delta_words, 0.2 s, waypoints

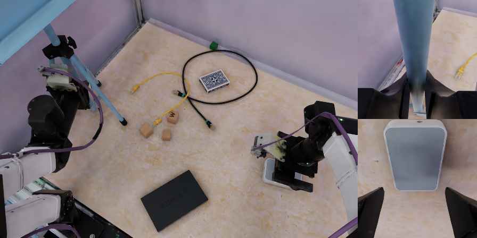R 321 705 217, -14 99 2, 28 2 96, 86. L -281 610 453, 8 6 100, 100 0 -8, 18. Camera 762, 0 88 48, 100 0 0

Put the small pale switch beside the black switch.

R left 12 down 18 away 6 tipaway 1 ccw 1 open 1 L down 3 tipaway 0 close 18
